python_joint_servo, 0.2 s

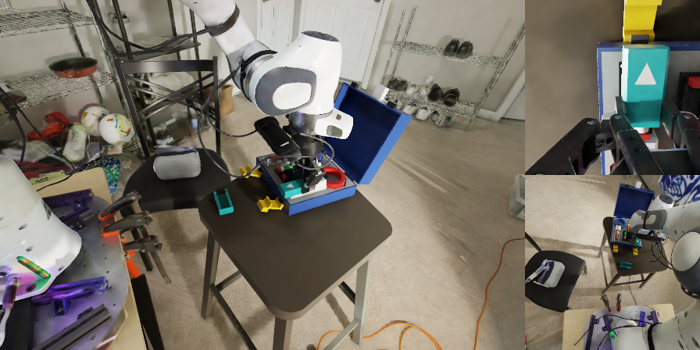R joints -18 27 6 -120 -4 148 0, 578 -122 -1, 3 -1 -100, 15 99 0, 36. Camera 223 -494 441, 41 65 -64, 86 -52 3
arm.servo_j([-0.308, 0.463, 0.101, -2.097, -0.068, 2.577, 0.006])
arm.gripper.move(0.036)

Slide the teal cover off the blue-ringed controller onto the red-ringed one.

arm.servo_j([-0.298, 0.492, 0.094, -2.051, -0.076, 2.563, 0.018])
arm.gripper.move(0.000)
